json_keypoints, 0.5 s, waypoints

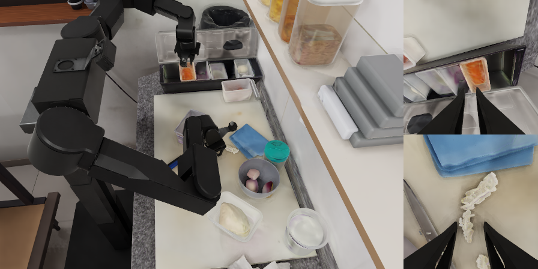R 403 34 30, 26 8 -96, 30 -95 0, 44. L 330 415 180, 4 17 -98, -96 27 0, 18. Camera 266 -625 922, 7 64 -77, 99 -12 0
{"right": {"points": [371.8, 24.5, 145.0, 393.3, 65.0, 29.5, 412.7, 3.8, 29.5]}, "left": {"points": [324.8, 395.2, 298.7, 311.6, 420.4, 180.5, 348.7, 410.2, 180.4]}}

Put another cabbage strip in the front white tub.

{"right": {"points": [372.2, 27.7, 137.1, 394.7, 66.3, 22.0, 413.0, 10.6, 21.8]}, "left": {"points": [324.7, 395.5, 298.8, 310.9, 420.4, 180.5, 349.2, 410.0, 180.5]}}
